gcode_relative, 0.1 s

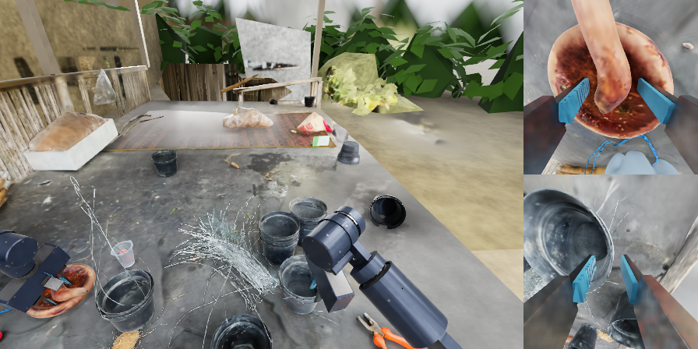R 568 -147 144, 20 5 -98, -95 -25 -21, 30. L 631 622 49, 27 3 -96, -94 21 -26, 58. Base. Camera 142 1 754, 87 0 -50, 0 -100 1

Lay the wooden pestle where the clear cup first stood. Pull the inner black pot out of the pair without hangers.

T1 G91 G1 X-0.8 Y0.3 Z-1.7 A0.0 B0.0 C0.0 S22.9
T2 G91 G1 X1.3 Y0.6 Z-1.6 A0.0 B0.0 C0.0 S50.9
